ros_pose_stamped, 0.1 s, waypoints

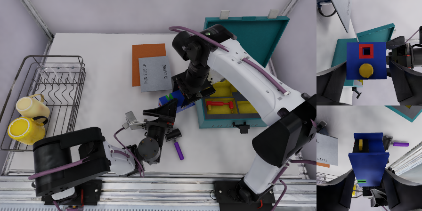R 289 -75 174, 1 2 -100, -89 -45 -1, 56. L 265 -45 154, 98 -18 2, -3 -3 100, 86. Camera -1 0 728, 43 0 -90, 1 -100 0
right_pose: {position: {x: 0.2895, y: -0.0749, z: 0.1739}, orientation: {x: -0.851, y: 0.525, z: 0.002, w: 0.009}}
right_gripper: {position: 0.0562}
left_pose: {position: {x: 0.2654, y: -0.0449, z: 0.1537}, orientation: {x: 0.544, y: 0.439, z: 0.467, w: 0.542}}
left_gripper: {position: 0.0861}

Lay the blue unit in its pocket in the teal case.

right_pose: {position: {x: 0.2907, y: -0.0739, z: 0.1738}, orientation: {x: -0.851, y: 0.525, z: -0.002, w: 0.013}}
right_gripper: {position: 0.0401}
left_pose: {position: {x: 0.2654, y: -0.0449, z: 0.1534}, orientation: {x: 0.550, y: 0.437, z: 0.466, w: 0.538}}
left_gripper: {position: 0.0864}
